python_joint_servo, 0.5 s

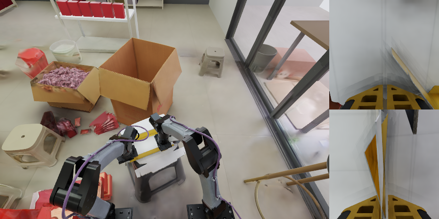R joints 31 119 86 -57 -2 102, 324 -21 527, -3 3 -100, -94 -34 1, 3. L joints -17 91 49 -40 -8 -37, 274 170 526, 18 9 -98, 35 -94 -3, 0. Camera -65 -1 1345, 63 -4 -77, -5 -100 2
right.servo_j([0.549, 2.080, 1.504, -1.001, -0.043, 1.778])
right.gripper.move(0.003)
left.servo_j([-0.303, 1.588, 0.851, -0.691, -0.144, -0.643])
left.gripper.move(0.000)

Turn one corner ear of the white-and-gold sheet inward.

right.servo_j([0.548, 2.078, 1.504, -1.003, -0.040, 1.779])
right.gripper.move(0.000)
left.servo_j([-0.280, 1.697, 0.978, -0.710, -0.104, -0.610])
